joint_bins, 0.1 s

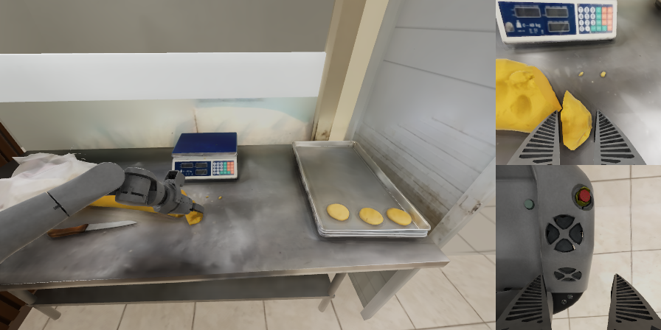R joints -86 0 0 -69 0 -34 1, -23 -230 -401, -2 0 -100, 0 -100 0, 119. L joints 22 60 39 -106 -98 50 36, 591 232 39, 51 -18 -84, -17 -98 10, 64. Base. Camera 56 23 647, 81 -1 -59, -1 -100 0

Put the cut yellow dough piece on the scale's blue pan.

128 128 128 128 128 128 128 253 128 128 128 128 129 128 128 134 128 128 128
